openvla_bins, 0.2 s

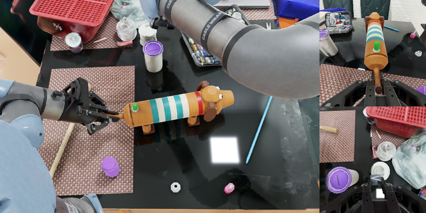R -15 -286 1000, -33 45 83, 1 -88 48, 28. L -134 31 864, 75 19 64, 18 86 -47, 15. Camera 854, -2 -48 -88

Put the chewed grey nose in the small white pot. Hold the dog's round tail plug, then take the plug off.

126 130 140 128 128 128 13 128 128 128 128 128 128 0
